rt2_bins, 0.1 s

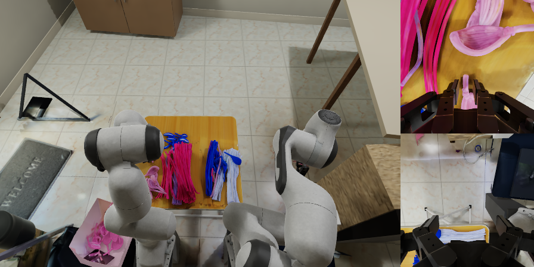R 249 -390 307, -1 2 -100, -100 2 1, 85. L 401 277 28, 0 0 -100, -44 90 0, 23. Camera -198 -19 1247, 53 2 -85, 2 -100 -1

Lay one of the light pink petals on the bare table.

0 128 128 128 128 128 128 0 128 128 128 128 128 128 193
